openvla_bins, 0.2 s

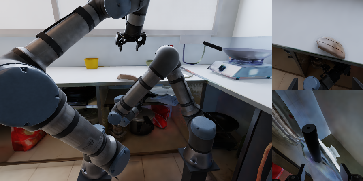R 68 76 1106, 50 -39 77, 42 -67 -61, 61. L -41 -215 727, -22 51 83, 94 -12 32, 88. Camera 935, 0 -94 -35

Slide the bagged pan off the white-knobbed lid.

126 128 133 131 132 126 175 128 128 128 128 128 128 255
